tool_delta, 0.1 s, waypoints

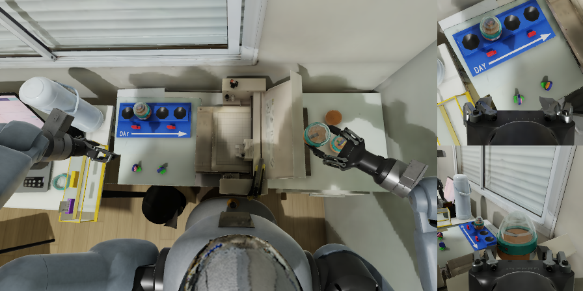R 231 668 178, -74 34 58, 59 -8 80, 64. L -400 784 166, 16 98 14, 88 -7 -48, 81. Camera 1002, -4 97 22, 100 5 0

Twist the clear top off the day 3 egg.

R523482519500500500459 L514510499500500500500
